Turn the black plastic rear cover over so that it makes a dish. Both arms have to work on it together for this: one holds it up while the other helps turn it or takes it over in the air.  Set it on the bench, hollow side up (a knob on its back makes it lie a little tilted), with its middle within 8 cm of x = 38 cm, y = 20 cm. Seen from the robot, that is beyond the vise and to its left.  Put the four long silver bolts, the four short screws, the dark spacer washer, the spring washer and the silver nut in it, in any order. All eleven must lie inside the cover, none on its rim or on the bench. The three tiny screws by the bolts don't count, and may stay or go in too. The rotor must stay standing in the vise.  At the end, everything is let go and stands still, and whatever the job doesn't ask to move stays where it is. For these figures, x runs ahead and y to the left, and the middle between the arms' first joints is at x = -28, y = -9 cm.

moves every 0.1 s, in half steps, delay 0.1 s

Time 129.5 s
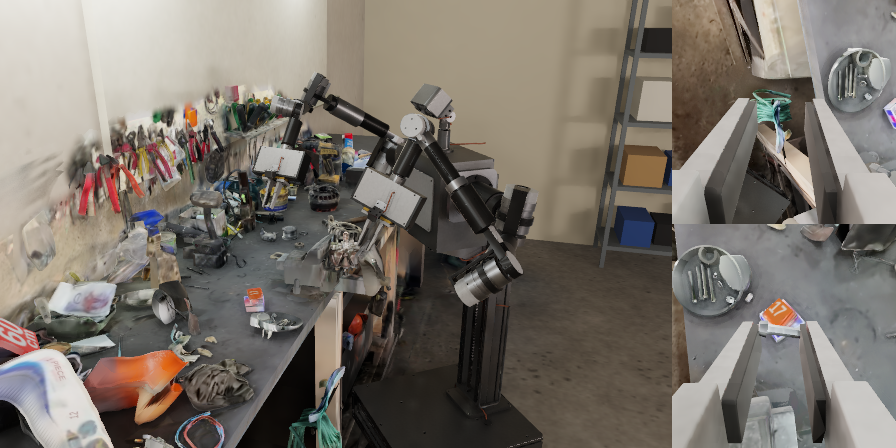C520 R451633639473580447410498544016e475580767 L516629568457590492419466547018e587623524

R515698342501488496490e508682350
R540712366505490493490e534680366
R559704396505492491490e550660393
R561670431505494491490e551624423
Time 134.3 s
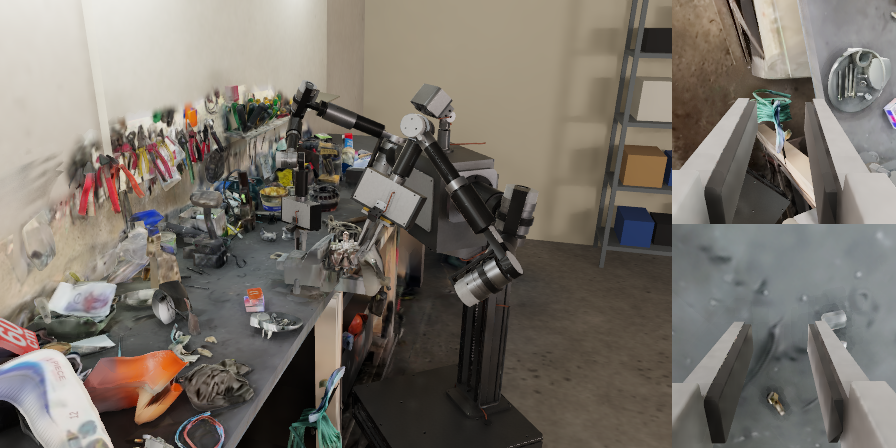C520 R470688700498600492434504575023e466584789 L516629568457590492419466547018e587623524

R493524549510516495500e510482502
R495508519503506499500e503492503
R499500504
hold
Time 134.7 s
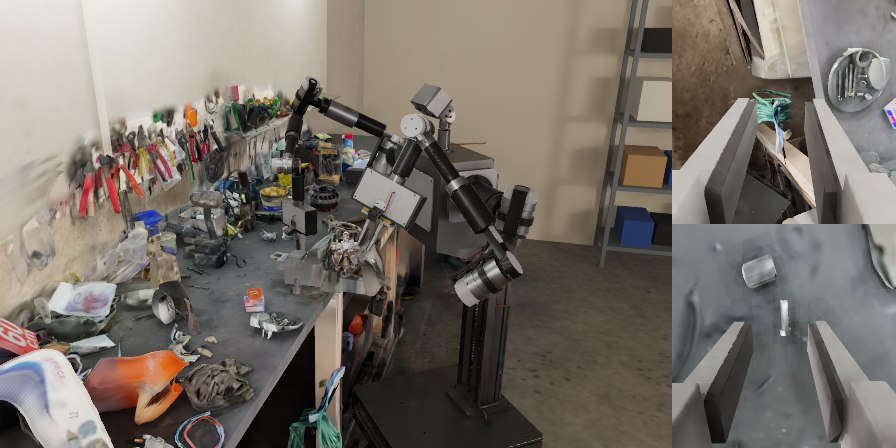C520 R470693708501600499442501581023e468580789 L516629568457590492419466547018e587623524

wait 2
R499504504
R499508508502500501500
R500506506
R499506502
R500510500
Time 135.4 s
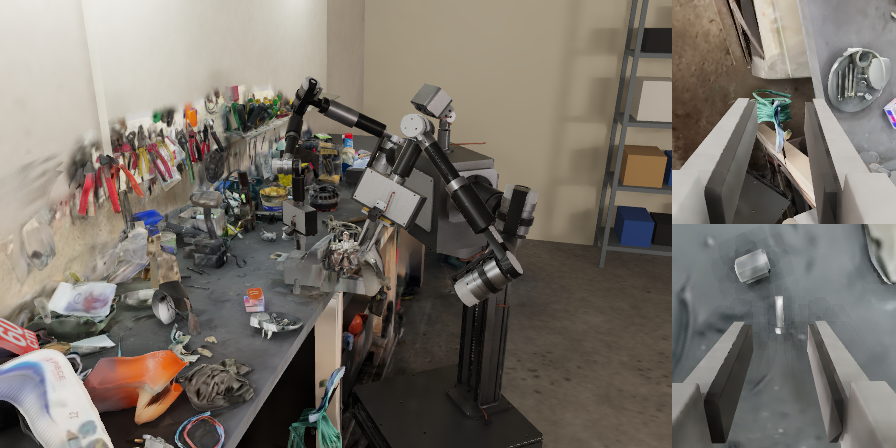C520 R470693709500600500442500582023e468580789 L516629568457590492419466547018e587623524

R500510500
R500508500
R500508500
R500508500
